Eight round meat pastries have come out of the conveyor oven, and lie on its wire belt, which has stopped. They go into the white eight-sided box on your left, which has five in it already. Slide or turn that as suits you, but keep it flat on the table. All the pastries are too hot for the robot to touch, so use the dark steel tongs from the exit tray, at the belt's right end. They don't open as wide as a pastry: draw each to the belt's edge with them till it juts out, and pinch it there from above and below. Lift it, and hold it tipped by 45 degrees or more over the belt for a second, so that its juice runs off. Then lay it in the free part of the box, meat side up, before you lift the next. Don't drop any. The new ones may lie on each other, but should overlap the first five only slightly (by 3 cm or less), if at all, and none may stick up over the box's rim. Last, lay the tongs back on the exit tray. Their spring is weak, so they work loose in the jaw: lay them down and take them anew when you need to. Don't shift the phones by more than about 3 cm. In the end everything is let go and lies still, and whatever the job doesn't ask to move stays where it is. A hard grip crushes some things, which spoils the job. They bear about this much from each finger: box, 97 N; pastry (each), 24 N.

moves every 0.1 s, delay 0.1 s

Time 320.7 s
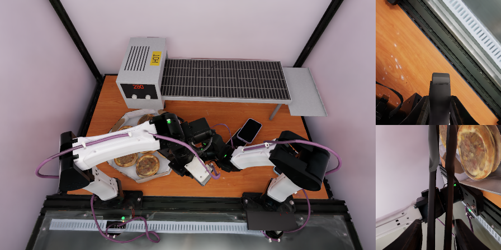C559 R476678317405529491530591473027 L500667299526593473434497425017

R500501501500501499481 L500501500500501500490
R500501501500501499481
R500501501500501499488
R501502501500501499494
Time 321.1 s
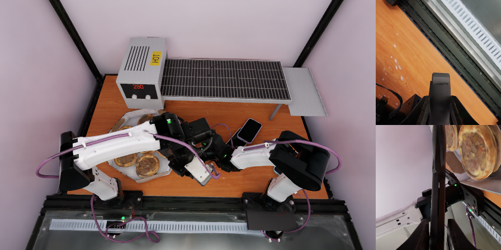C559 R476678317405529491530592473014 L500667299526592473434497425017

R501502501500501499494
R501502501500501499494
R501502501 L496496501500500501514
R501502501 L493492502500500502507
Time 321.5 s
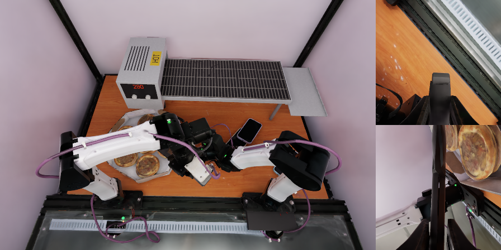C559 R476678317405529491530592473014 L500667299526592473434497425017

R501501501 L488478501501498501526
R501499497499498499490 L485465504505495499517
R501498495498497499490 L485465505506495498513
R503495496500497499490 L481460503508493497507
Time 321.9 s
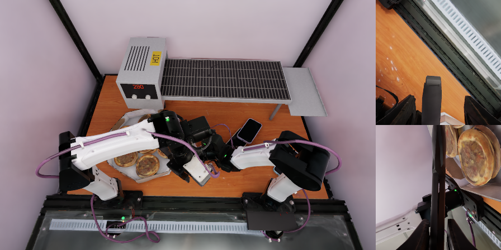C559 R476679318405530495530591473014 L499662297526592470433494426043

R504490497501496499490 L477456502510491496507
R504488498502496500490 L478459502510490496500
R510482508508496500490 L475469503512489498500
R516478519513497500490 L473482506513488501500
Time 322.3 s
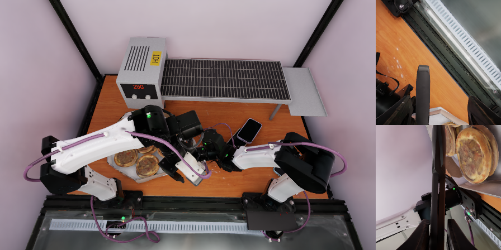C559 R477678318405532495532591474014 L495651294532591472436499423050

R517477521514497500490 L476492509512489503500
R518472523516496501490 L477498511512488504500
R518472522517495500490 L476504513512488505500
R521474523517496499490 L475508512512488506500
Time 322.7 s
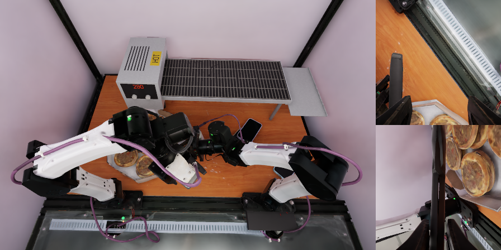C559 R483673326406533503532594485014 L490648293534592478441503420050

R524472525517497499490 L474509512513488506500
R526472523517497499490 L474508513513488505500
R526473522517497498490 L475508514513488505500
R527474522517497497490 L475507516513487505500
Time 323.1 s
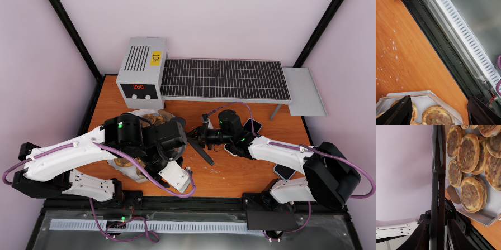C559 R491667335406533511533594497014 L484649291531594483444503417050

R527474521516497496490 L476507516513487504500
R528475521515498496490 L476508516513488504500
R530476520514499495490 L477508517513488503500
R531478519513499495490 L478507517514488503500
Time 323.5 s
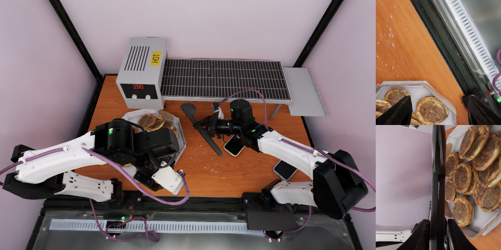C559 R502661346409535523539591512014 L478652291529595490450506413050

R530479519513499494490 L479507518514488503500
R531480519511500494490 L479507518514488503500
R532481519510501493490 L479507520514488502500
R533481518510501493490 L479507520514488502500
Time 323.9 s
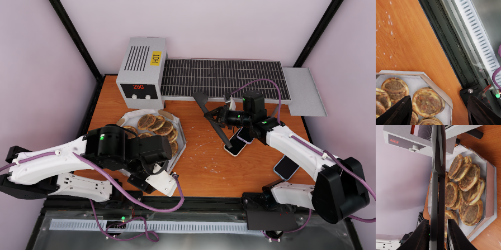C559 R513657355414539534547586519014 L473654291527596496455509411050

R534482517509501493490 L480507520514488501500
R535484516508502493490 L481506520514488501500
R534485515506502493490 L482506520513489501500
R534487515505502493490 L483506520513489501500
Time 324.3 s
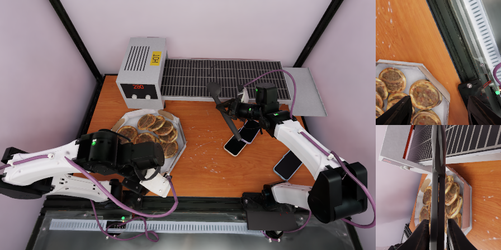C559 R525654364421543544556580522014 L468656292526596501460512409050

R535488516504502492490 L483506521514489501500
R536491517503503492490 L483506520514489501500
R537495517501503492490 L484506521514489500500
R538499516500503491490 L485505522514489500500
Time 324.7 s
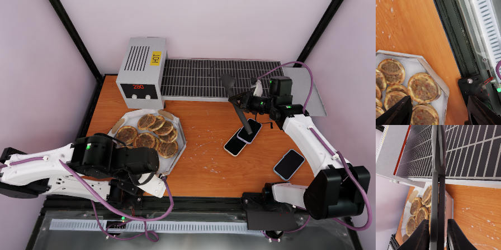C559 R538651370429546553564573522014 L464658292525597506464515408050

R538499515500503491490 L486505522513490500500
R538498515500503491490 L488503521513491499500
R539498514500504491490 L488503521513491499500
R539498514500504492490 L489503520513491499500
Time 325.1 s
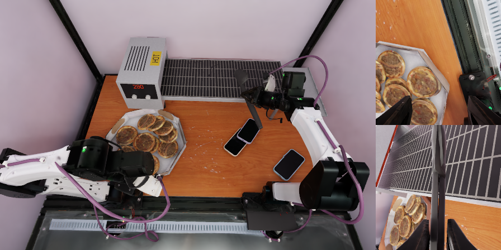C559 R550651375437551559572567518014 L461660293525596510468518407050

R540498513499503492490 L490502520513492500500
R541498513499503492490 L491502520512492500500
R540497513499502492490 L492501520512493500500
R540497512499502491490 L494501519511493500500
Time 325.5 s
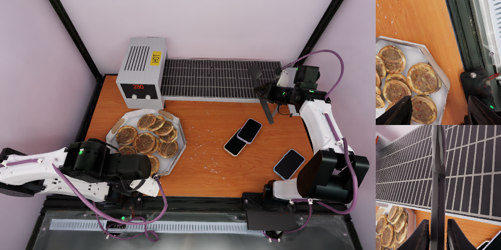C559 R565651381449557565580558512014 L458661294525596513471521407050

R540497511499501491490 L495499518511494499500
R540497510500501491490 L496499517511495499500
R542498509500500492490 L496498517511495499500
R542498508499500492490 L497498517510495500500
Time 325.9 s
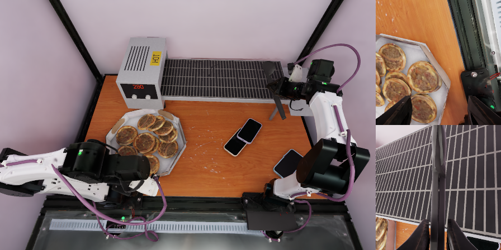C559 R580650386460562568587549507014 L457662294525596515472522406050

R541498508499500492490 L498498517509495500500
R539497507499499492490 L498498514508496500500
R535498505499499493490 L498498511507497500500
R530498504499498494490 L499498508505498500500
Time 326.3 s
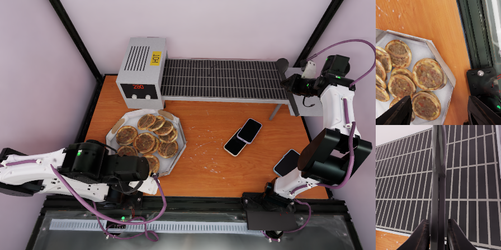C559 R594650389469565569592539504014 L457661297525595520474527407050

R524498503499498495490 L500499505503499500500
R517498502499497497490 L500500502
R513498502500497499490
R511498502500498500490
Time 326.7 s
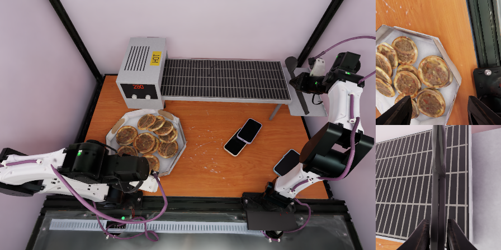C559 R603649390475567570595532503014 L457661299524594525476530408050

R509498501
R508497502500498501490
R507496502
R507497502500499501490
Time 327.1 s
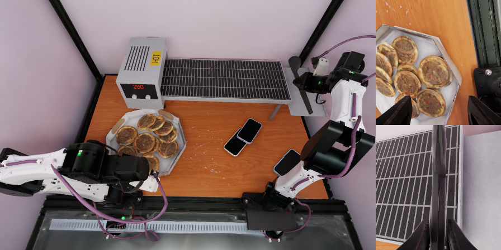C559 R606649391477568570596529503014 L457661299524594525476530408050

R507498502
R504498502
R502498502499498503490
R500498501499498503490
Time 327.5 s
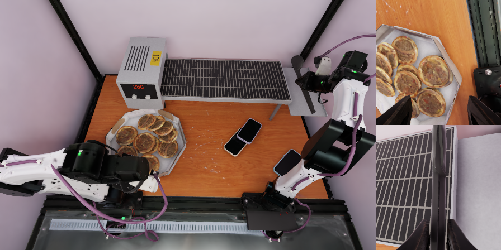C559 R609649391479568571596527502014 L457661299524594525476530408050

R499498500499498503490
R498498500500498503490
R498498500500498504490
R498498500500498504490
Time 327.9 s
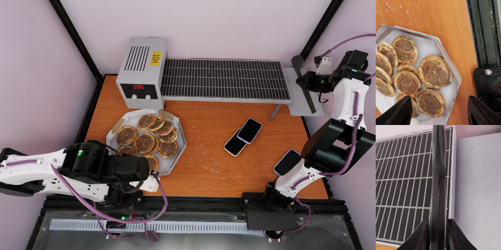C559 R609649391479568570596527502014 L457661299524594525476530408050

R497498500500498503490
R496498500500498503490
R495499500
R497499500
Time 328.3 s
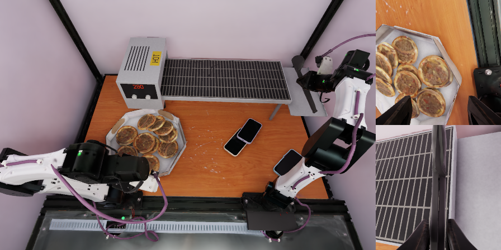C559 R609649391477568570596529502014 L457661299524594525476530408050

hold
hold
hold
hold
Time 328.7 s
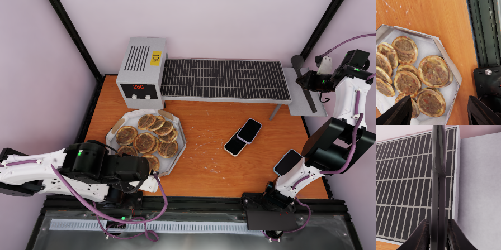C559 R609648391476568570595530503014 L457661299524594525476530408050

R512506509500503493490
R525511517500506487490
R530512520500507485490
R536514526501509481490
R539512529502509479490
R540510531503510477490
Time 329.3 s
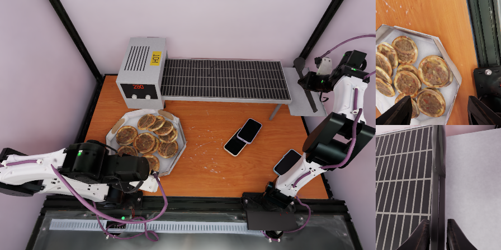C559 R616655395485572568598522498014 L457661299524594525476530408050

R537515533503508479490
R533520533503507481490
R526516528504505484490
R521521523504504487490
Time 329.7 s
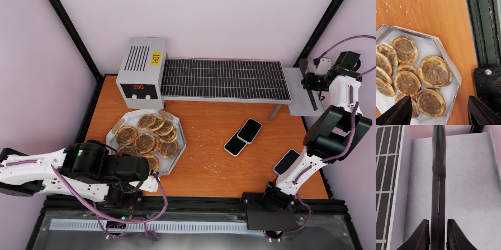C559 R625663402499574568599508492014 L457661299524594525476530408050

R516525519504503490490
R510521514503503493490
R506524509501502495490
R504520505500502496490
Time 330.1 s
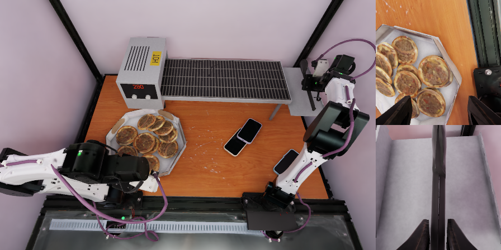C559 R629669407505572569600502491014 L457661299524594525476530408050

R502516503501502496490
R501516503500502496490
R501514502500502497514
R501512502500502497507
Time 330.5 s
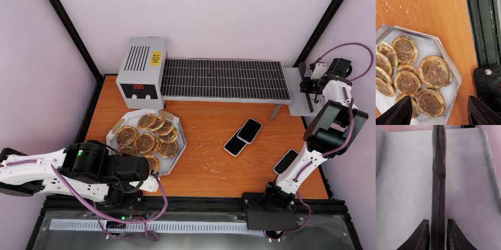C559 R630672407505572569600502491014 L457661299524594525476530408050

R501509502500502497520
R500508501500502497511
R500508501500502497509
R500508501499502497500
